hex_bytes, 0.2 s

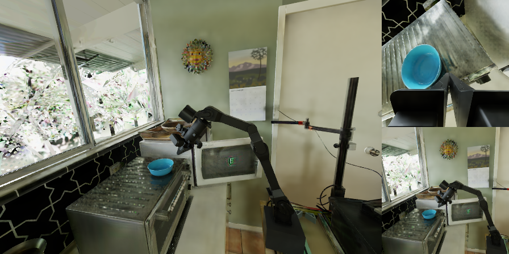R -77 273 653, -63 77 11, 58 38 72, 0. Camera 597, -2 22 97, 100 7 0

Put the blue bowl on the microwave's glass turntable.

8097DC80080C81A80DCA6
